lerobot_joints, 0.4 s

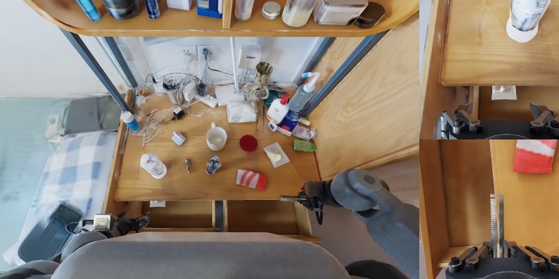R joints 64 -27 -130 130 -27 -33 -71, 185 -353 65, 0 0 -100, 100 -6 0, 18. L joints 131 -27 -28 -141 -68 20 -50, 130 258 73, 37 0 -93, 1 -100 0, 89. Camera 113 -7 834, 38 0 -93, 1 -100 0
{"right_j1.pos": 64.0, "right_j2.pos": -27.3, "right_j3.pos": -129.7, "right_j4.pos": 129.9, "right_j5.pos": -26.8, "right_j6.pos": -32.6, "right_j7.pos": -71.2, "right_grip.pos": 21, "left_j1.pos": 130.6, "left_j2.pos": -27.2, "left_j3.pos": -27.6, "left_j4.pos": -141.5, "left_j5.pos": -68.5, "left_j6.pos": 19.9, "left_j7.pos": -50.1, "left_grip.pos": 99}

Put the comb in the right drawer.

{"right_j1.pos": 61.9, "right_j2.pos": -28.3, "right_j3.pos": -128.6, "right_j4.pos": 131.7, "right_j5.pos": -27.7, "right_j6.pos": -33.4, "right_j7.pos": -71.5, "right_grip.pos": 0, "left_j1.pos": 130.6, "left_j2.pos": -27.2, "left_j3.pos": -27.6, "left_j4.pos": -141.5, "left_j5.pos": -68.5, "left_j6.pos": 19.9, "left_j7.pos": -50.1, "left_grip.pos": 100}
